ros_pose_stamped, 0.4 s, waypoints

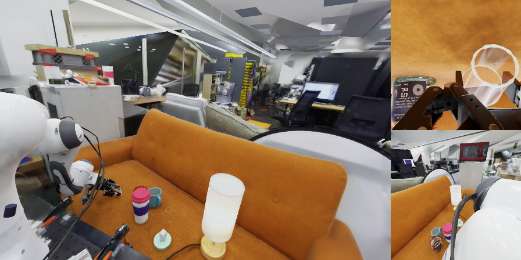R 556 302 40, 54 -53 -65, 71 71 0, 53. Camera -56 -428 799, 88 33 -34, 38 -92 7
pose: {position: {x: 0.5563, y: 0.3021, z: 0.0397}, orientation: {x: 0.348, y: 0.839, z: -0.158, w: 0.386}}
gripper: {position: 0.0534}

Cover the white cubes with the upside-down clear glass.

pose: {position: {x: 0.5572, y: 0.2999, z: 0.0763}, orientation: {x: 0.347, y: 0.840, z: -0.161, w: 0.384}}
gripper: {position: 0.0537}
